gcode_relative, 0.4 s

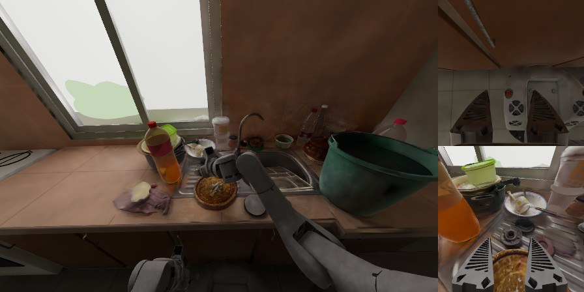R 570 145 62, 66 40 -64, 50 -86 -3, 103. L 198 228 -304, 17 1 -99, 0 -100 0, 119. Base. Camera 50 28 556, 84 4 -55, 2 -100 -3

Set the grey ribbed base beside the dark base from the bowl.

T1 G91 G1 X23.0 Y18.7 Z-35.8 A0.1 B-0.1 C0.0 S102.5
